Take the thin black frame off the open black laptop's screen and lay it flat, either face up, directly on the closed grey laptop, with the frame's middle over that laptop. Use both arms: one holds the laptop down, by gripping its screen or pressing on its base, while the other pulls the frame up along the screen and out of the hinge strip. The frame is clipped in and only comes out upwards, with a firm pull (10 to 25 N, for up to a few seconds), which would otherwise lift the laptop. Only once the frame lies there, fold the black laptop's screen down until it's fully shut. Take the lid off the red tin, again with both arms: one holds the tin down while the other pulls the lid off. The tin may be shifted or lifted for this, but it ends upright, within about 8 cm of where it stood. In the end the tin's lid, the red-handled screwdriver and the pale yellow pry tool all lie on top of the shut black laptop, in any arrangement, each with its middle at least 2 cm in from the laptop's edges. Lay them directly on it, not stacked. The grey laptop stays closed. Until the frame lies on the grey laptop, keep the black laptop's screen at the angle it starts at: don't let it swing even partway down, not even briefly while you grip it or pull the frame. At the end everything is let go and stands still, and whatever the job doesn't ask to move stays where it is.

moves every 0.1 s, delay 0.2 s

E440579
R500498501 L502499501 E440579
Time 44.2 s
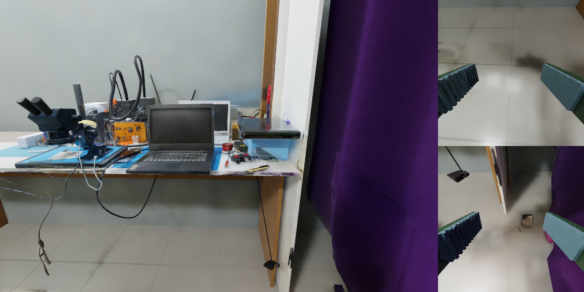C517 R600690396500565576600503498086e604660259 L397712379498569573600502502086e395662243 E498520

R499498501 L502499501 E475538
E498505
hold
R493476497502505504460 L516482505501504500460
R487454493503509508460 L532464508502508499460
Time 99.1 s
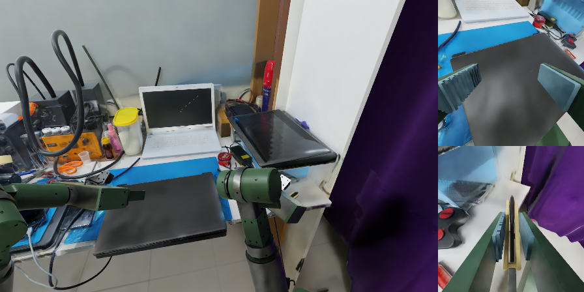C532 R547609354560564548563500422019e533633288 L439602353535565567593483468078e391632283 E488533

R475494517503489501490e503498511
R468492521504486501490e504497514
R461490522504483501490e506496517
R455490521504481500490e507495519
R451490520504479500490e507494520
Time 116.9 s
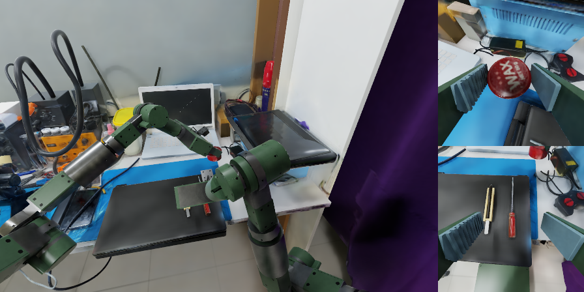C532 R490602351483575564597500525080e534624304 L490600399566567534547498412056e403587313 E488533

L476491469501510501490e478511493
L489497488501503500490e490505496
L498500498
hold
hold
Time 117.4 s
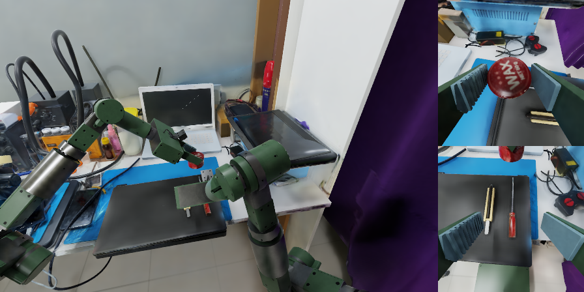C532 R490602351483575564597500525080e535625304 L481597389569567528537500407056e392593310 E488533

hold
R499500504501499500500e502500502
R498500514504498500500e510504506
R497500526508496501500e521509511
R496500534512494503500e531513514
R495501538514493504500e540515515
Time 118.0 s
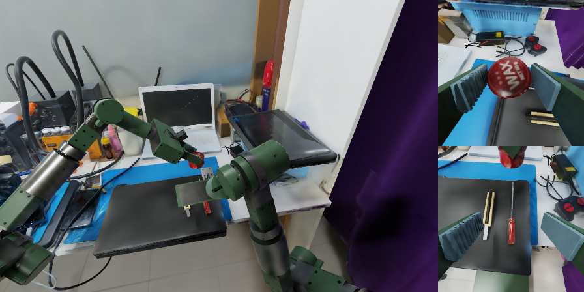C532 R489602357480570569596499528080e540626306 L481597389569567528537500407056e392593310 E488533

R494502537513491504500e545515515
R494503533512490504500e547514514
R495504528511490505500e548512512
R497505521510491505500e547511509
R498505515507492505500e541508507
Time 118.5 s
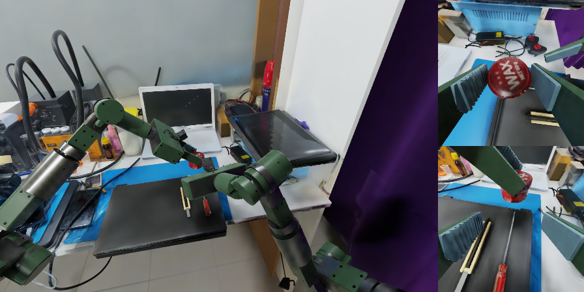C532 R485602375462550578590499544080e560633313 L481597389569567528537500407056e392593310 E488533

R499505510505494504500e531505504
R501503506503496502500e519503502
R501501502e507501501
hold
hold
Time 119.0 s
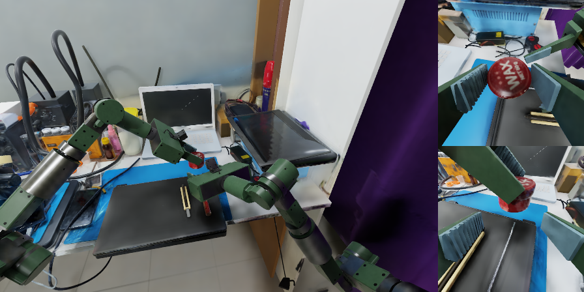C532 R485604379452541578585500552080e575636315 L481597389569567528537500407056e392593310 E488533

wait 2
R497501504
R495501508
R495500509
R496500509
R496500508
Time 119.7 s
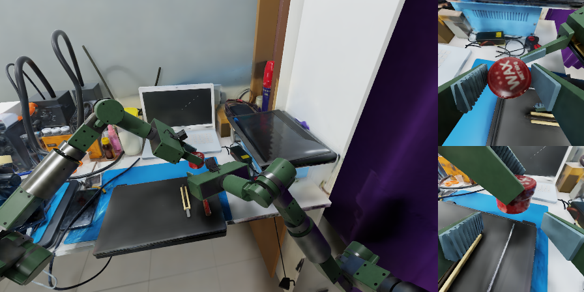C532 R484605382452541578585500552080e575636315 L481597389569567528537500407056e392593310 E488533

R497500506
R497500505
R497500505
R497500505500501500500
R497500505
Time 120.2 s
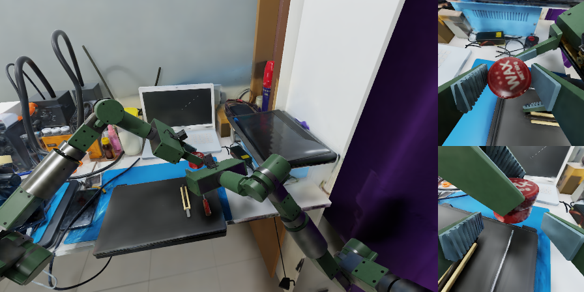C532 R482605385452541578585500552080e574635317 L481597389569567528537500407056e392593310 E488533

R497499504
R498500504
R498500504
R498500503
R498500503
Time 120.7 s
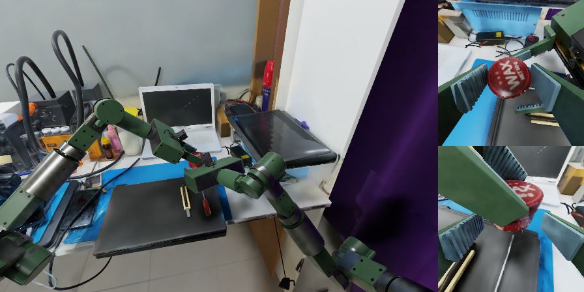C532 R481605387453541578586500552080e573634317 L481597389569567528537500407056e392593310 E488533

R498500504
R498500504
R498500503
R497499503
R498500503
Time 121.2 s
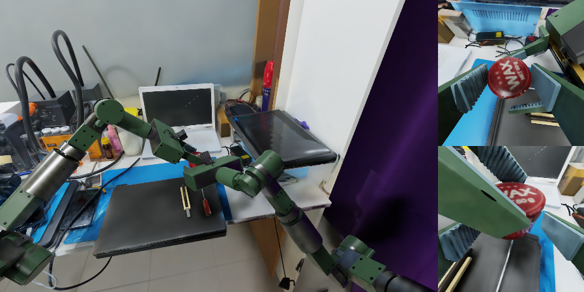C532 R480605389453541578586500552080e572633318 L481597389569567528537500407056e392593310 E488533

R499500502499500500460
R500500501499500500460
R500500500500500500460
R500500500500500500460
R500500500500500500460
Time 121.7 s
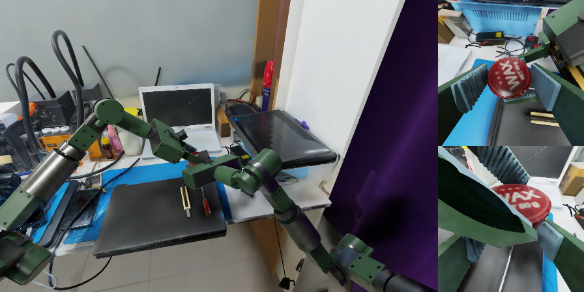C532 R479605390453542578586501552053e572633318 L481597389569566528537500407056e392593310 E488533

R500500500500500500460
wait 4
L500497500
L499495500
L500494500
L500493500
L500491500
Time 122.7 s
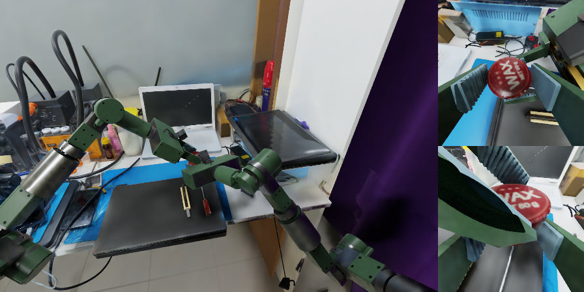C532 R479604390452541578585501552053e572633318 L481596389569567527537500407056e393592310 E488533

L500490500e510499502
L501489500e512499502
R501502500 L502486500
L495484498
L490479496
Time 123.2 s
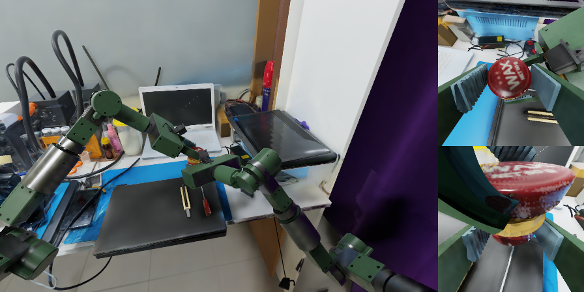C532 R479605390452542577585501552053e571632319 L481591389569567528537500407056e394590311 E488533

L483476494
L478474492e495493501
L486484495e501498501
L497496499
hold
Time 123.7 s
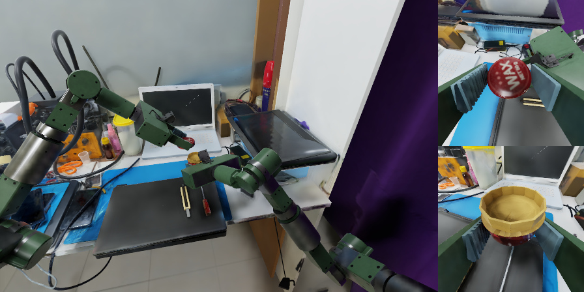C532 R479605390452542577585501552053e572632319 L473580386569567528537500407056e392587312 E488533

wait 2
L494507500500498500490e495506497
L479526499500492501490e481524488
L464548494500485501490e466544475
L457561484500482501490e457556463
L461562473500484501490e457555456
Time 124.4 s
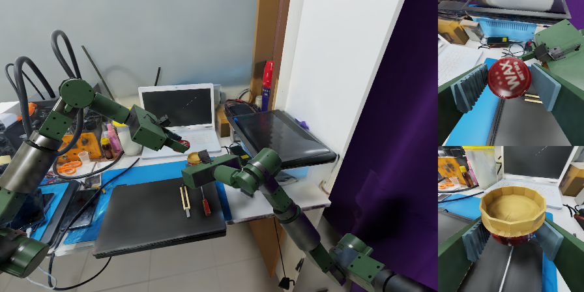C532 R479605390453542577585501552053e571632319 L467589385566567536547501412056e386595306 E488533

L471551469500488500490e464544458
L483532476499493499490e477527470
L493513490e490511487
L499503498
hold
